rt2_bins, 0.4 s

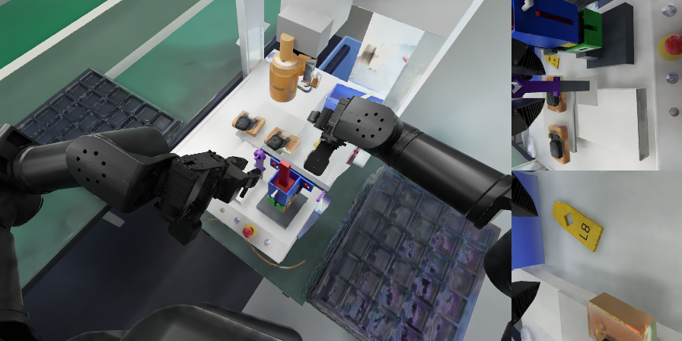R 651 -88 81, 58 2 -81, 19 97 16, 68. L 410 75 176, 61 -25 -75, 39 92 1, 26. Camera 160 -9 711, 42 12 -90, 26 -96 0

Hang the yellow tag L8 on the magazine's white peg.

0 104 114 113 114 167 56 68 128 128 128 128 128 128 181
